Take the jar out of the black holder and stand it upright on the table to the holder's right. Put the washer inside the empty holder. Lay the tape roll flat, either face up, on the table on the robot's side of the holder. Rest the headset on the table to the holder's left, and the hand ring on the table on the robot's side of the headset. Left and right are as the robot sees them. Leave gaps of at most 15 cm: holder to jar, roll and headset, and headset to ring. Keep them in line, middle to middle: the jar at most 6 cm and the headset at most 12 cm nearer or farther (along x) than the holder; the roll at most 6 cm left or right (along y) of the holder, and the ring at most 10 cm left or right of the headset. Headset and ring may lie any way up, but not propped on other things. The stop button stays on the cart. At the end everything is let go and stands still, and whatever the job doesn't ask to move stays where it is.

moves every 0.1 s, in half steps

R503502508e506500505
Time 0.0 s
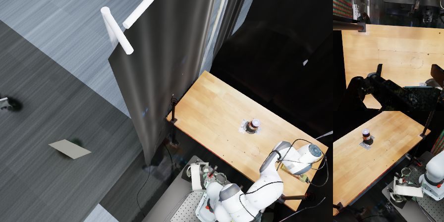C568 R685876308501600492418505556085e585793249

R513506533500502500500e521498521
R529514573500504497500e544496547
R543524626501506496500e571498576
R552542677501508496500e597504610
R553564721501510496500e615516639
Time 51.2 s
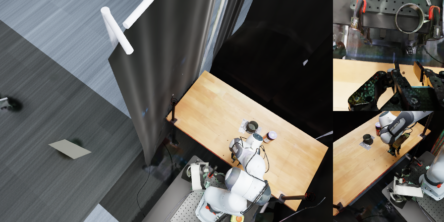C568 R627942321481592466416502554030e597794272

R469504441493494507500
R469506441493494507500
R469508441493494507500
R471510448495496509500
R484502470498496506500
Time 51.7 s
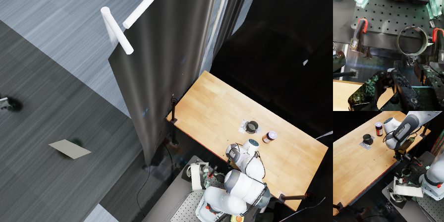C568 R620945308478589459414502551030e596794269

R490500481
R495500488502498504500
R495500488502498504500
R498500490
R500500494502498504500
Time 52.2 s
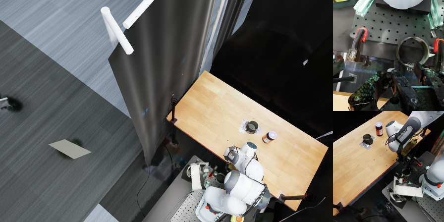C568 R616947303476587457413501550030e596794268

R503500497
R504498498
R504498498501498501500
R504498498
R506496505
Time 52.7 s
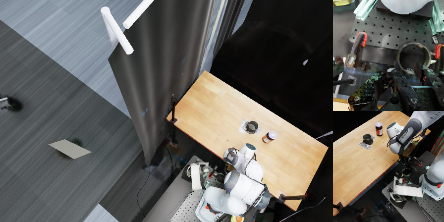C568 R614948300476586455413501549030e595793268

R509494511
R511492515
R512492516
R512492516
R511492515
R511494512
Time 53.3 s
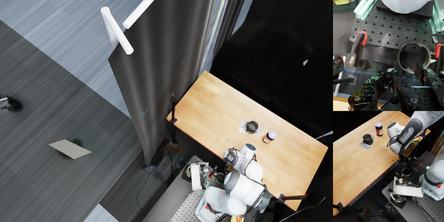C568 R615947300477587456413501549030e595793267

R508496509
R504498504
hold
hold
hold
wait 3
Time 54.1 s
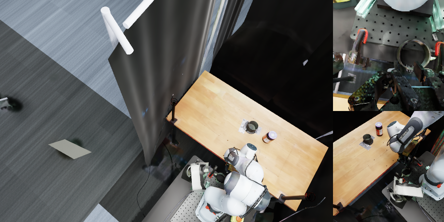C568 R616947301476587457413500549030e595793267

hold
hold
hold
hold
hold
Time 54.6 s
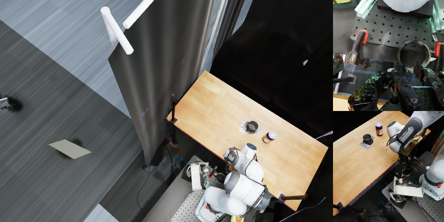C568 R616947301476587456413500549030e595793267

hold
R497520492499502501512
R496538480499502501512
R493556472499502501509
R490564469
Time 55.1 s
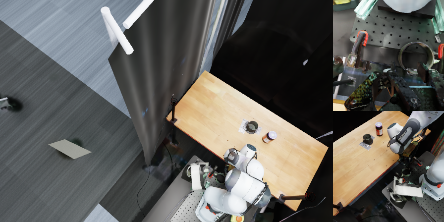C568 R616951299475586455413501549042e597794271

R488564471
R487556475
R490540484
R489532488
R491526489
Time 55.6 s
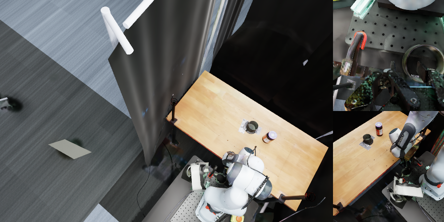C568 R614959295475585453413501549042e601797279

R490524491507500501500
R490524491507500501500
R490524491506500500500
R491524489
R490522491
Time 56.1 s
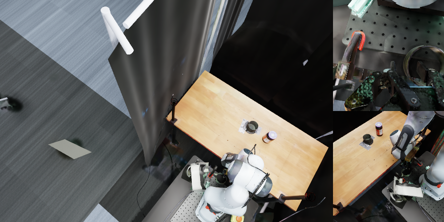C568 R614962293475585453413501549042e602798282

R491516495
R493512496506502500500
R493508499506502500500
R493506499506500500500
R494506500506500500500
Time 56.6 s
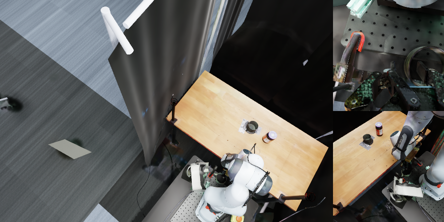C568 R613963292475585453413501549042e603798284

R494506500506500500500
R494504500
R494502498
R496500499
hold
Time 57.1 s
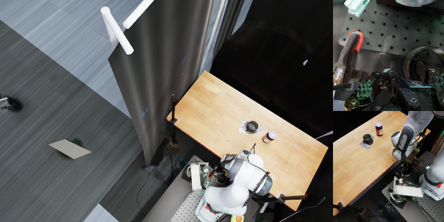C568 R613964292475586455413500549042e603798284

hold
hold
hold
hold
hold
hold
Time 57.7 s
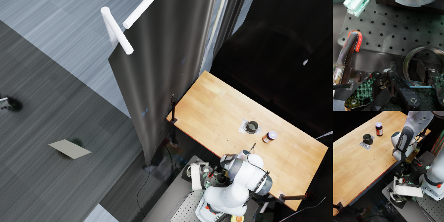C568 R612964292475586455413500549042e603798284

hold
hold
hold
hold
hold
hold
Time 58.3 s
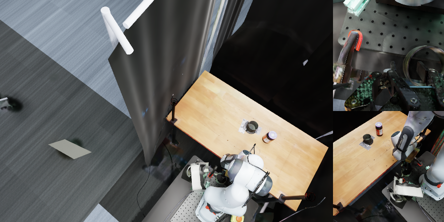C568 R613964293475586456413500549042e603798283

R499500499500500500460
R499500499500500500460
R499500499500500500462
R500500500500500500472
R500500500500500500482
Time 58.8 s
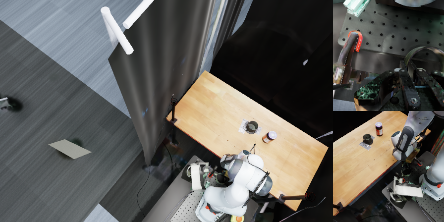C568 R612964292475586455413500549006e602798283

R500500500500500500492
hold
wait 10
R504476504
R508454509
R517414520
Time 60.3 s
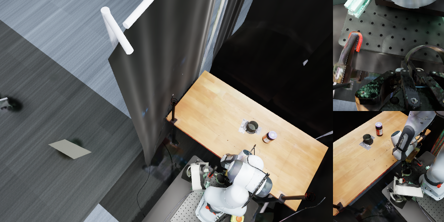C568 R612961293474586455413499549004e601797280

R529382531
R549374556504502496497
R564380578505504491497
R569416585505504491497
R569452585501506490497
